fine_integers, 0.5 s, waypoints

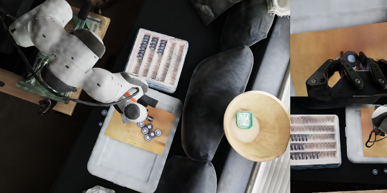R 481 -145 -133, 10 13 -99, 99 -15 9, 41. Camera 553 -318 1200, -7 20 -98, 94 34 0
48105,-14462,-13281,-23413,-20304,-2594,4146

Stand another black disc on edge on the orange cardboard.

38501,-11528,-11681,-23519,-25407,4587,156
